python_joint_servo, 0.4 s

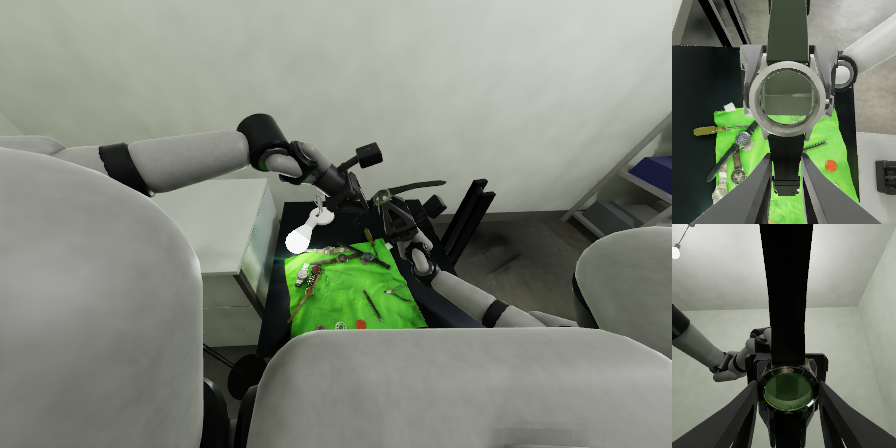R joints -3 35 -36 -101 84 -33 -88, 433 -51 408, -4 55 83, 100 7 0, 41. L joints -59 60 -56 -128 47 36 -36, 430 -3 395, 7 -70 -71, -100 -9 -1, 19. Torso joints 647. Base. Camera 63 62 710, 70 0 -71, -1 -100 0
right.servo_j([-0.044, 0.618, -0.621, -1.757, 1.463, -0.581, -1.530])
right.gripper.move(0.041)
left.servo_j([-1.024, 1.050, -0.984, -2.242, 0.819, 0.620, -0.636])
left.gripper.move(0.019)
torso.move(0.647)
base.move(0.000, 0.000, 0.000)

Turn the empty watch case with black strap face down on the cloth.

right.servo_j([0.094, 0.355, -0.568, -1.713, 1.561, -0.523, -1.656])
right.gripper.move(0.000)
left.servo_j([-1.194, 0.914, -1.013, -2.199, 0.797, 0.892, -0.704])
left.gripper.move(0.013)
